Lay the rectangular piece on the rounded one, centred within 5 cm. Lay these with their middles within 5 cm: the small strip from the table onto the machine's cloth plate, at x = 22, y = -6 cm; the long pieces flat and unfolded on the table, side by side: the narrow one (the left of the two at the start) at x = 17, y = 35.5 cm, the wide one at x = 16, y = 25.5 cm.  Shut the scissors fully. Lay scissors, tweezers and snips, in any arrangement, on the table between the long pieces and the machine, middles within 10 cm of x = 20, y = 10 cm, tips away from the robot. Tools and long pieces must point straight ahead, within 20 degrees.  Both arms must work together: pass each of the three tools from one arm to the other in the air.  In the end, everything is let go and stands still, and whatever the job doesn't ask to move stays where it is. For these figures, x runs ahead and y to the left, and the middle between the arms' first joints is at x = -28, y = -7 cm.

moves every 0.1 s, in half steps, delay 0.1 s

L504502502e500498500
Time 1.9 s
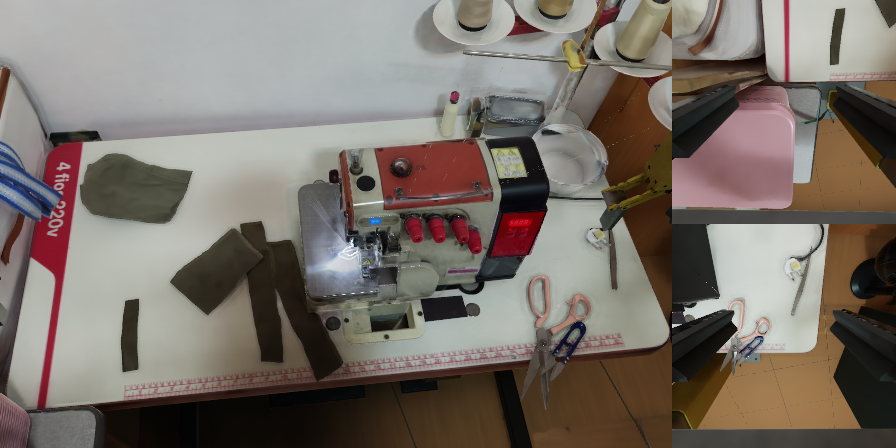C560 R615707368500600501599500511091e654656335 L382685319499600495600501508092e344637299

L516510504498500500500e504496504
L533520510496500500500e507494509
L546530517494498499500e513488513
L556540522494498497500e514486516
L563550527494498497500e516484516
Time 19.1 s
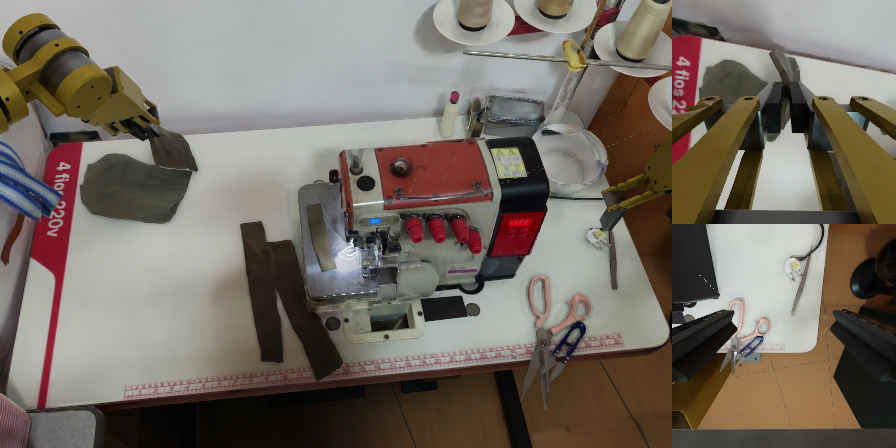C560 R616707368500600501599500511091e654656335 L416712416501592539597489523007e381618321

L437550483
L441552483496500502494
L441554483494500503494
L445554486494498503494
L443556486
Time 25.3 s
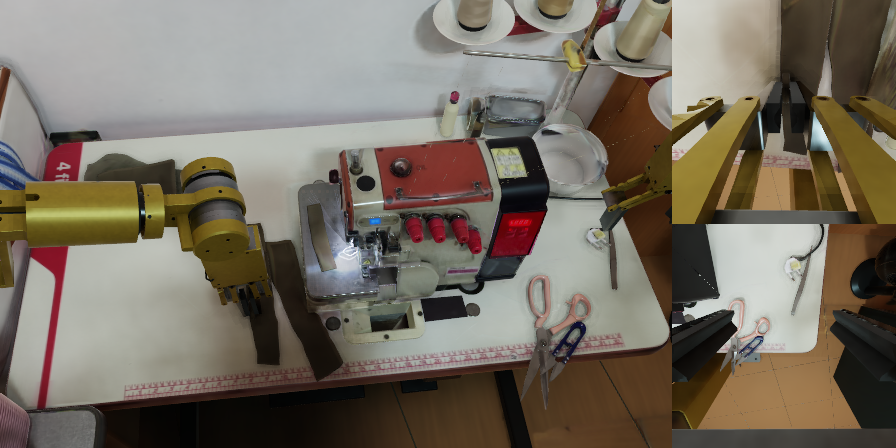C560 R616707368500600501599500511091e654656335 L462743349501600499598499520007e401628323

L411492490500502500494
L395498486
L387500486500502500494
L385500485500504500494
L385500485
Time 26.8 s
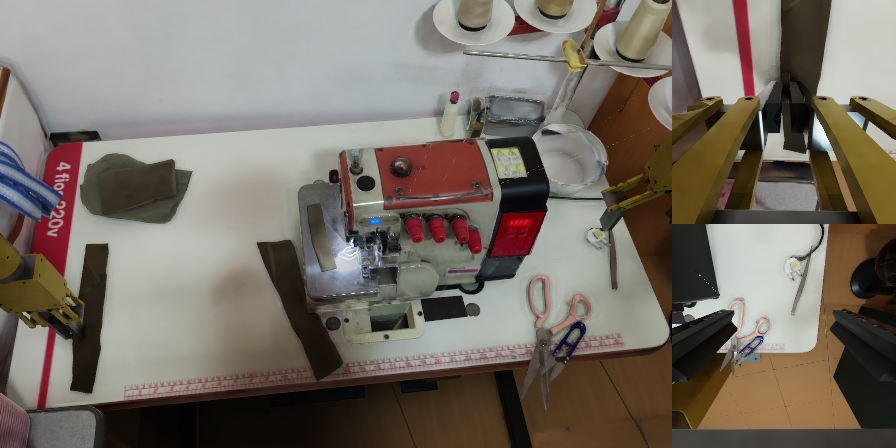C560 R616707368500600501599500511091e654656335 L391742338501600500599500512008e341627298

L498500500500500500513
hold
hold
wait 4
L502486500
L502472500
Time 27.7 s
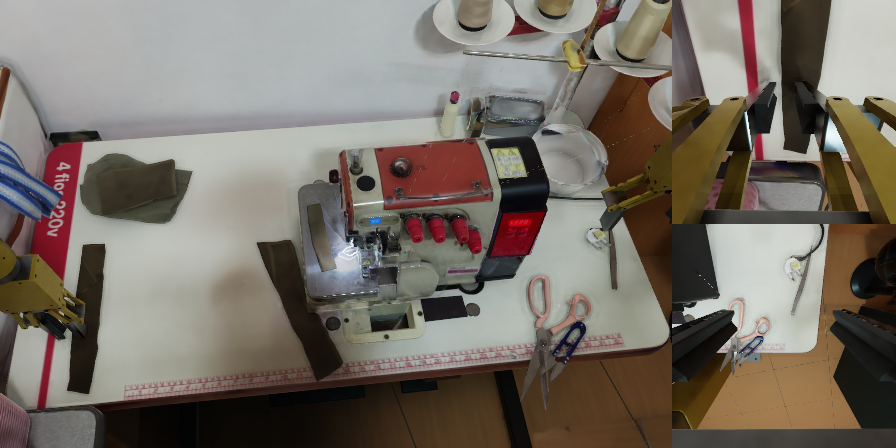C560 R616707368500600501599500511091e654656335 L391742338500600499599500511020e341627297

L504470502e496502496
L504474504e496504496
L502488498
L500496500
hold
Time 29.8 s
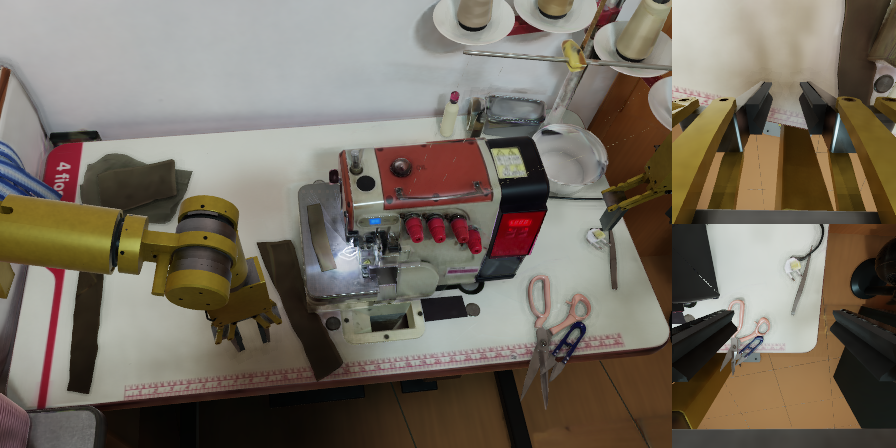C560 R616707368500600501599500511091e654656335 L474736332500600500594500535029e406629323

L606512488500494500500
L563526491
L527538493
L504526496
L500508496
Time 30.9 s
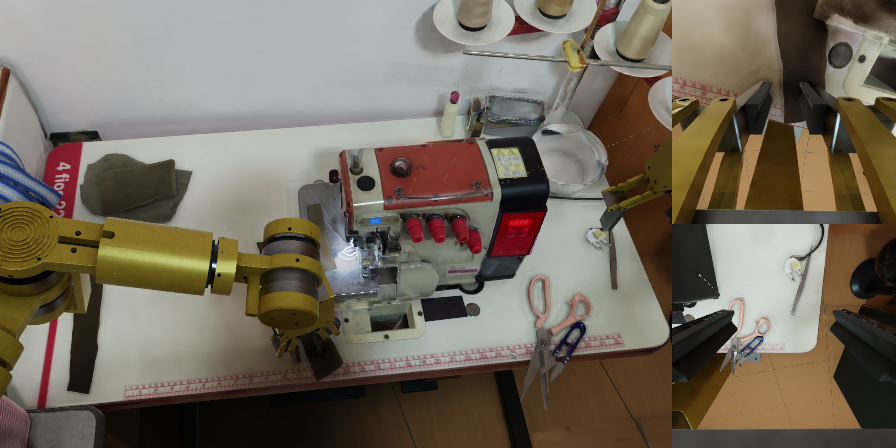C560 R616707368500600501599500511091e654656335 L489743330500600500593500536029e424632320

L500500500500500500471
L500500500500498500471
L500500500500498500483
hold
hold
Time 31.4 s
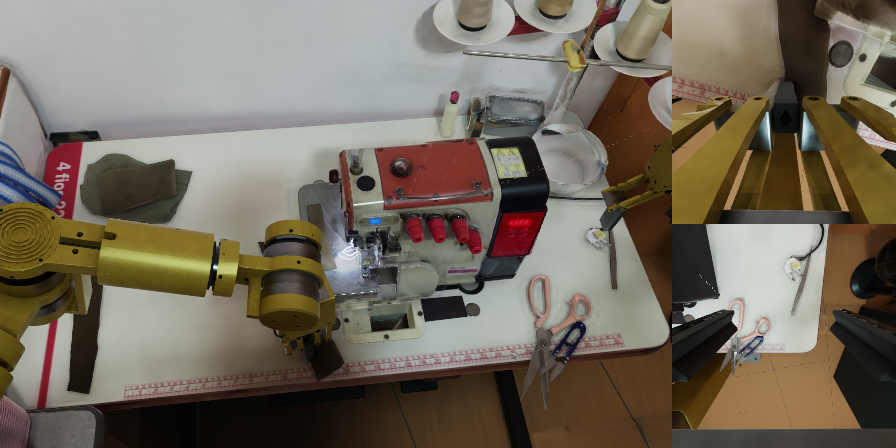C560 R616707368500600501599500511091e654656335 L489743330500600500593500537000e424633320

hold
hold
hold
hold
hold
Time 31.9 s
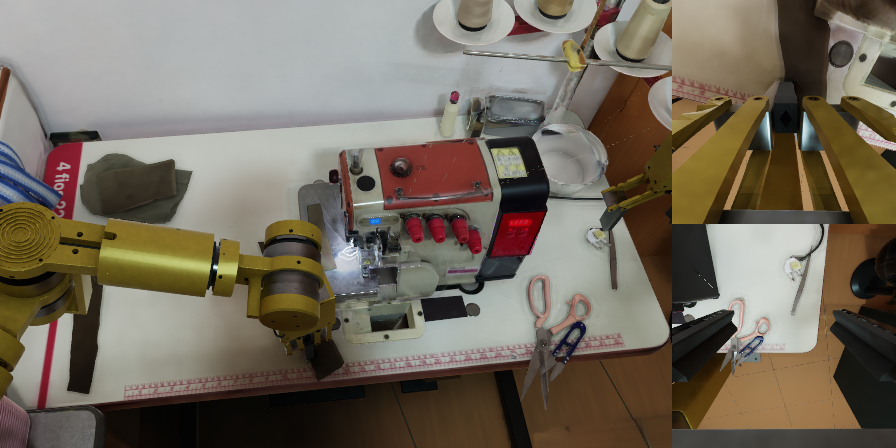C560 R616707368500600501599500511091e654656335 L489743330500600500593500537000e424633320

hold
L500500500500500500530
L500498500500500500530
L500494500500500500524
L500490500500500500506
L500492500
hold
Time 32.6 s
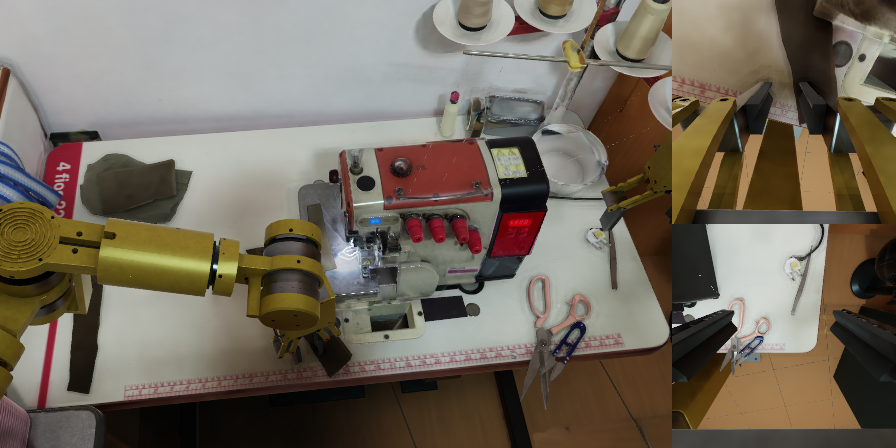C560 R616707368500600501599500511091e654656335 L489743330500600500593500537029e424632320

hold
hold
hold
hold
hold
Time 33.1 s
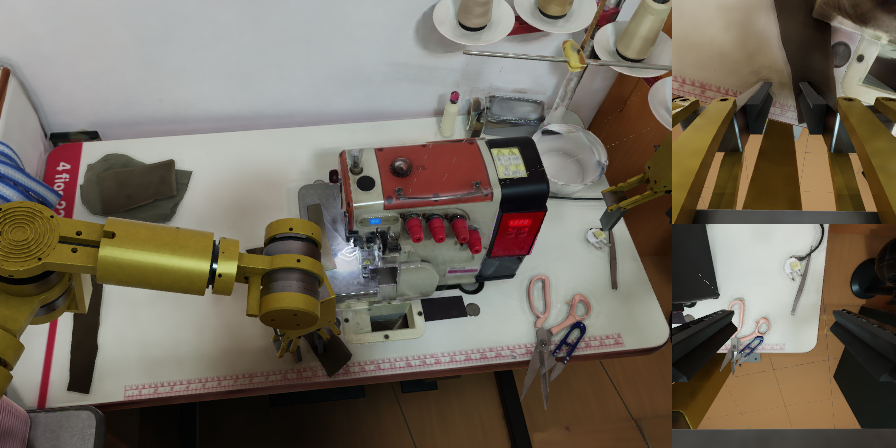C560 R616707368500600501599500511091e654656335 L489743330500600500593500538029e424632320

hold
L502502502500498500500
L502502502500496500500
L504502500500494500500
L504502500500494498500
L504504500500494500500
L502504502498494500500
L504502502
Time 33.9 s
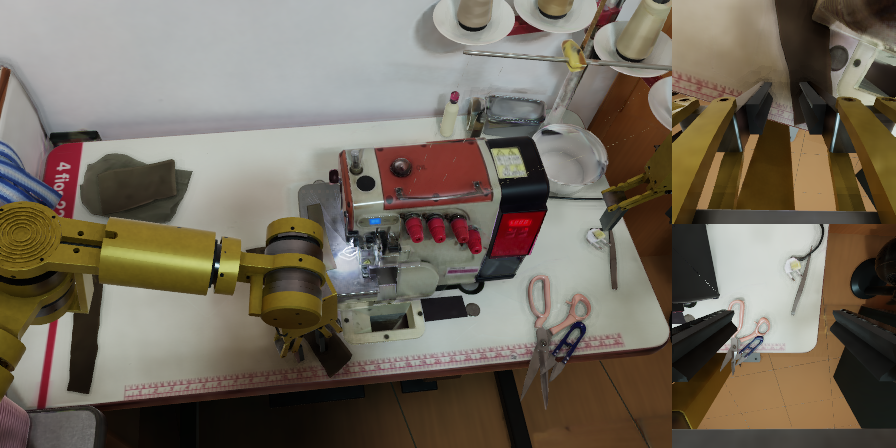C560 R616707368500600501599500511091e654656335 L490743331500600500590500543029e425632320

L504502502500496500500
L504502500500494500500
L504502500500494500500
L504502500500494500500
L504502500500494500500
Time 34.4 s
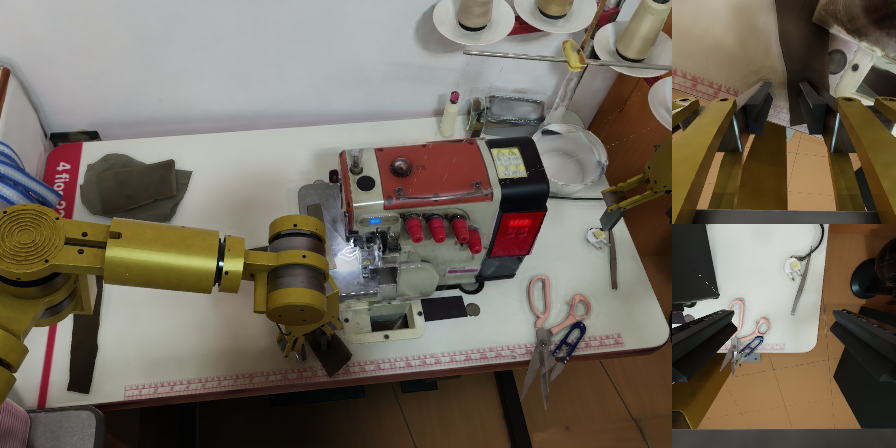C560 R616707368500600501599500511091e654656335 L491743331501600500588500547029e426633319

L504502502
L504502500500496500500
L502504500
L500506500
L500506500
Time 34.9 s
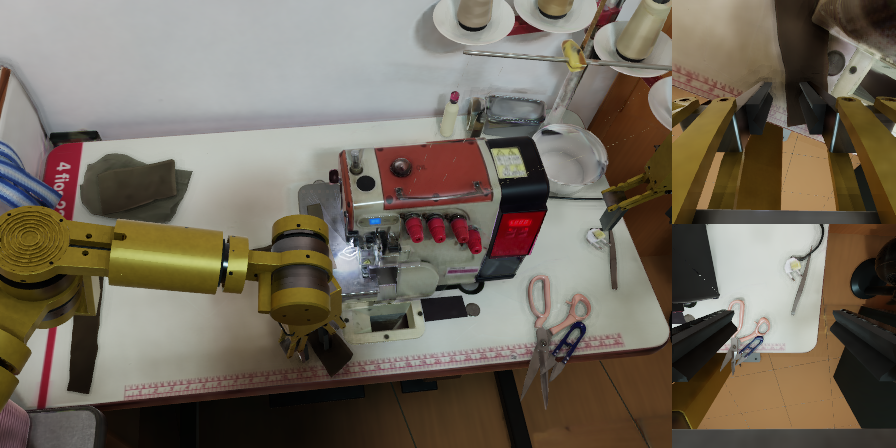C560 R616707368500600501599500511091e654656335 L491744331501600500587500550029e427633319

L500504498
L500504500
L500504500
L500506500
L500506500
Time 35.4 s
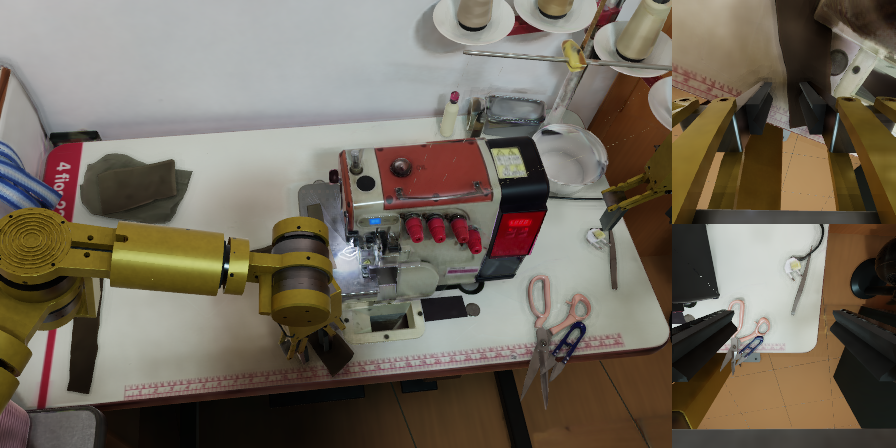C560 R616707368500600501599500511091e654656335 L491745331501600500586500550029e427634319

L500506500
L500504500
L500504500
L500500500
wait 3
L500500500500500500471
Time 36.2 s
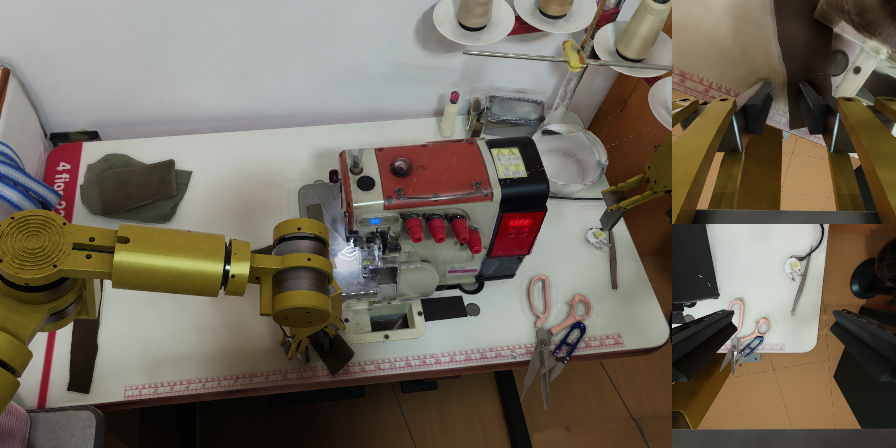C560 R616707368500600501599500511091e654656335 L491746331501600500586500550029e427634319

L500498500500500500471
L500498500500500500482
L500500500500500500493
L498498498500500500493
L498500500500500500493
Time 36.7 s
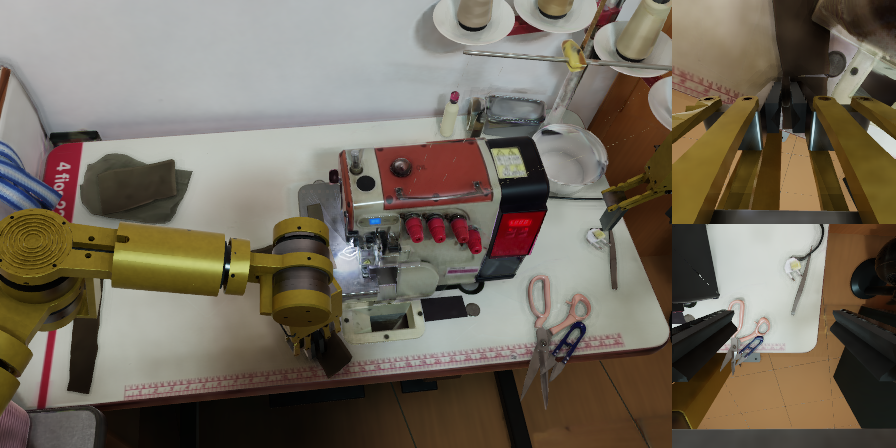C560 R616707368500600501599500511091e654656335 L492745331501600500586499551008e427634319

L500500500
hold
hold
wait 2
L478492500
L458484499
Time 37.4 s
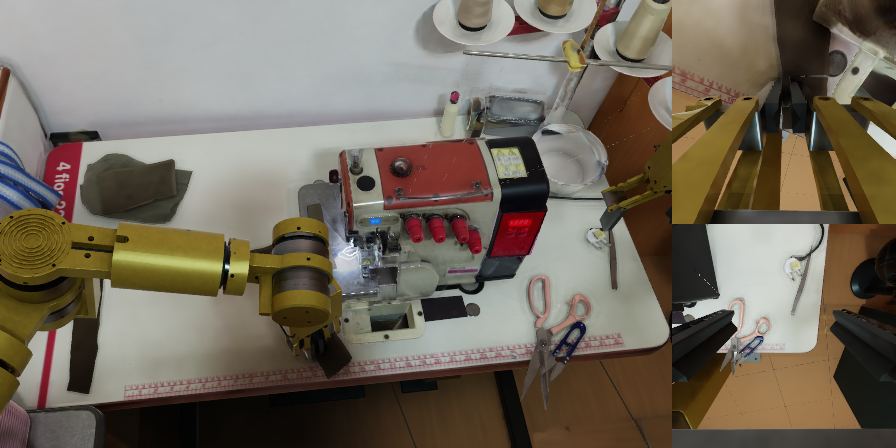C560 R616707368500600501599500511091e655655335 L490745330501600499586500550008e423634320

L430486500500506500493
Re524476499 L411490500500512500493
Re530470497 L395494501500516500493
R510498501 L388498498500518500493
L384500497500518500493
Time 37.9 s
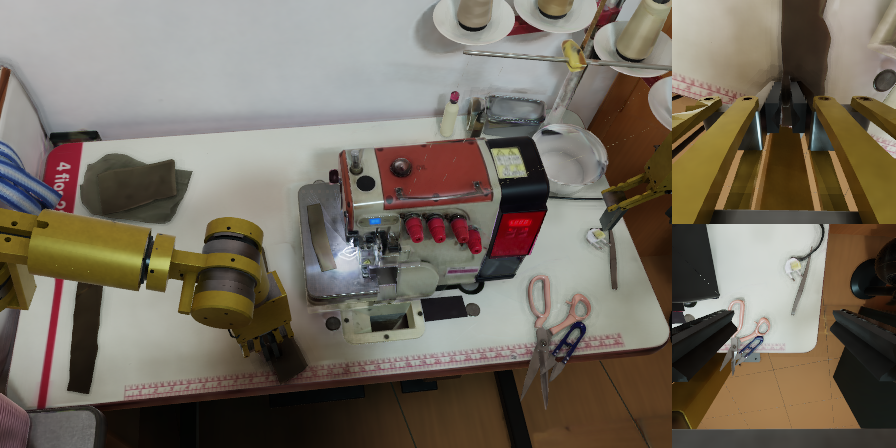C560 R616706368500600502599499511091e658652335 L468743329501600499592499539008e402632322

R496502498 L384498497500518500493
Re524472499 L384498497500516500493
Re526470499 L386500497500516500493
R506498501 L386500497500516500493
L384500497500516500493
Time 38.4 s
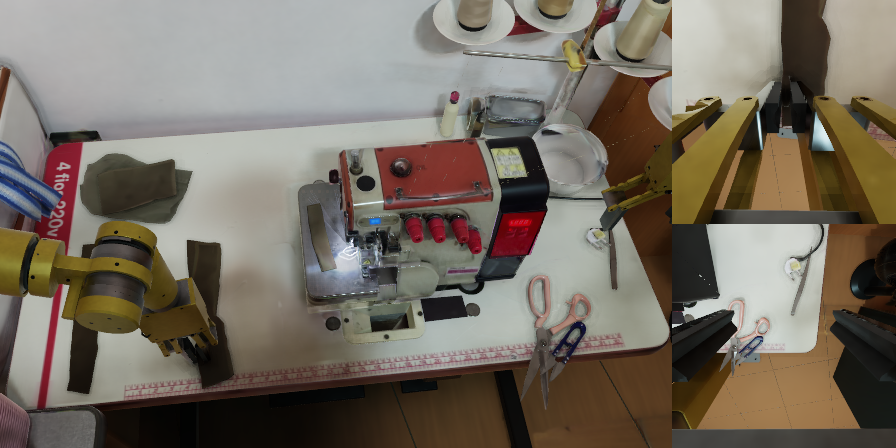C560 R616706368500600502599500512091e660650335 L439742328501600500598499521008e374632318

L392500496500512500493
Re516478498 L402502497500510502493
R508524501504510500460e534490484 L428502498e438516459
R520548504510520499460 L450502499e454520465
R524576499514526500460 L477504493498498498515
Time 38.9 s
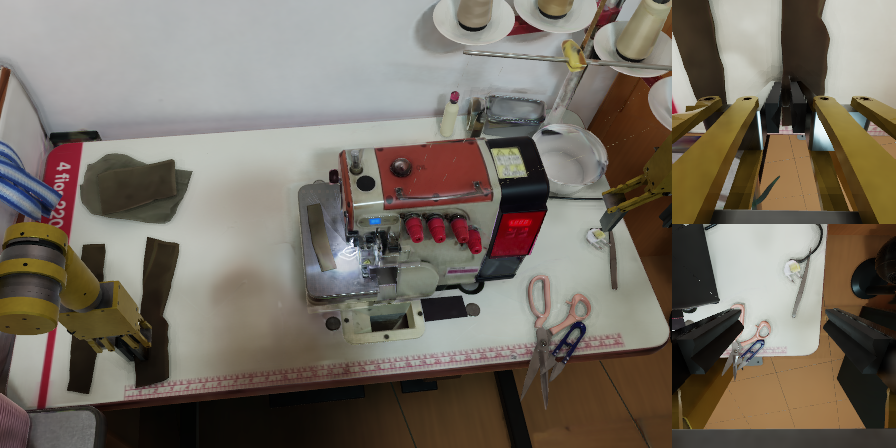C560 R616711369500600506600500504062e665650332 L418742328500600500599500512008e356633309

R529590495516530500466 L492502497498498500515
R529586489512526497482 L498502500500498500513
R524578487506520497493 Le497514494
R509570489502510500500 L500486500
R503564488e517506478 L502472498
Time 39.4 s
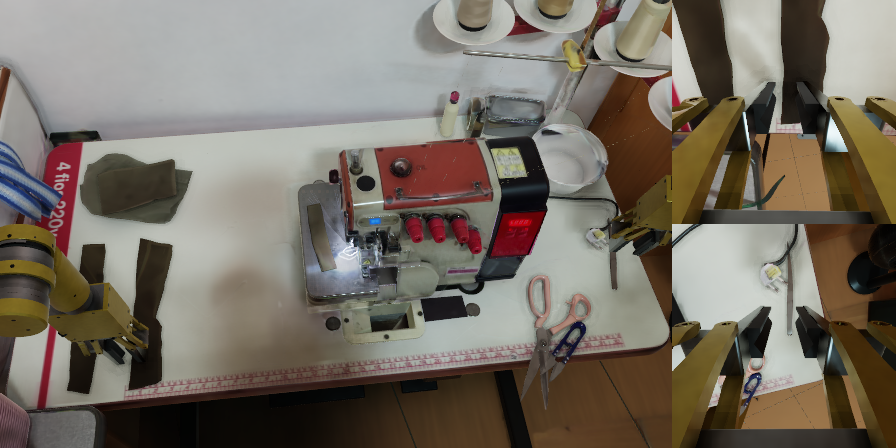C560 R621730370503598517598500483026e674655322 L417742327501600499599499513021e353634307

R501554490 L504470502
R501546490 L504474504
R499528492 L502484504e500510498
R499510492 L500494504e500516496
R497504494
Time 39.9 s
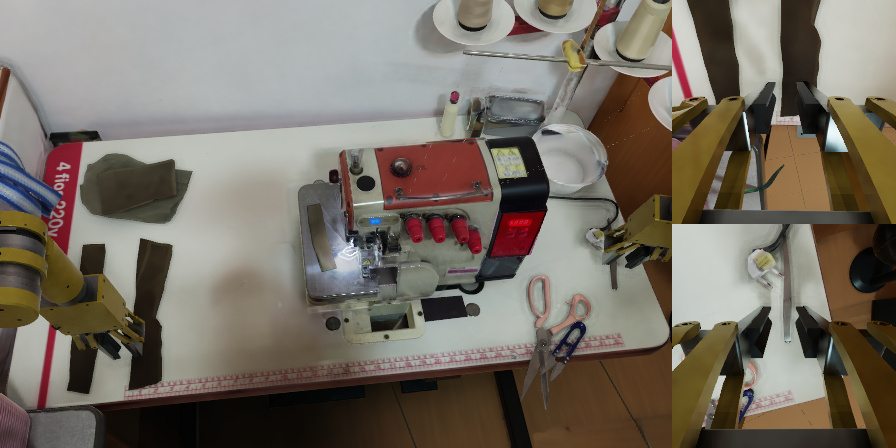C560 R622739370503598517598500482026e676657319 L418736328501600500599499513021e353633307

R494502495
R494502495
R496502496
hold
hold
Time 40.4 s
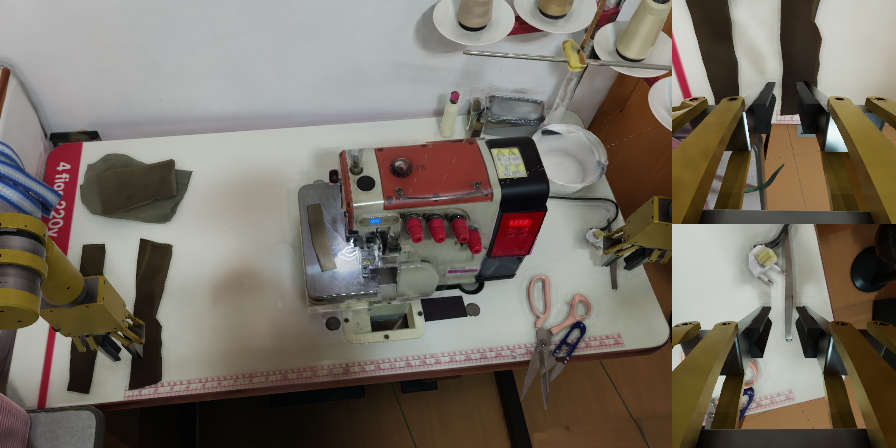C560 R622739369503599517599500483026e676657319 L417736328501600500599499513021e353634307

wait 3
R500502500
R502504500
R502504500
R504504500
R504504500
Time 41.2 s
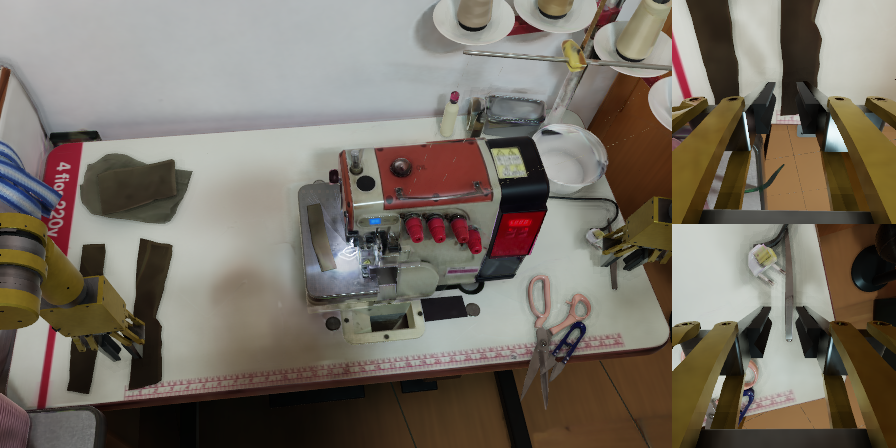C560 R622740369502599517598501482026e676657319 L417736328501600500599499513021e353634307

R504504500
R502504500
R502504500
R502504500e506488501
R502504500500498500500e508486501
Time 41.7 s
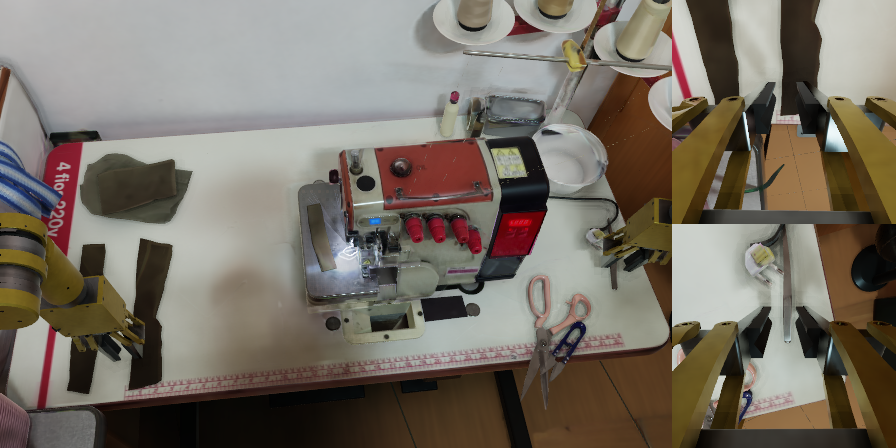C560 R622741369502599516599501483026e677657318 L417736328501600500599499513021e353634307

R506502503
R504504500
R502504500
R500506500
R500506500
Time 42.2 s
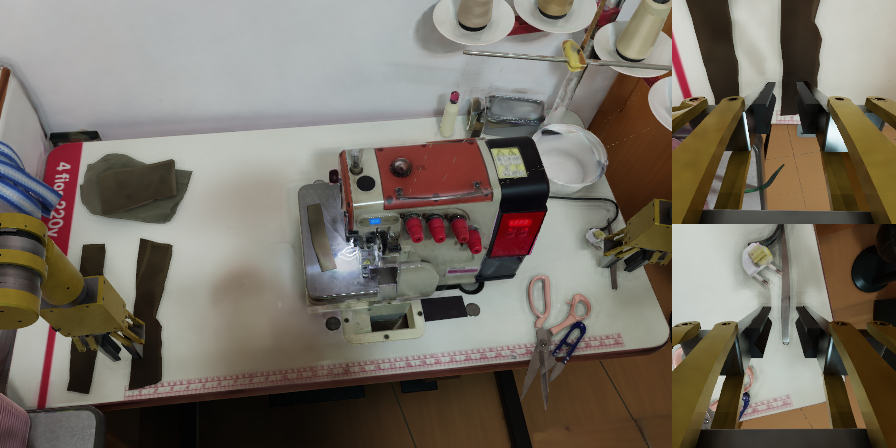C560 R623742370502599517599501483026e678655318 L417736328501600500599499513021e353634307

R500506498
R500504500
R500504500
R500506500
R500506500
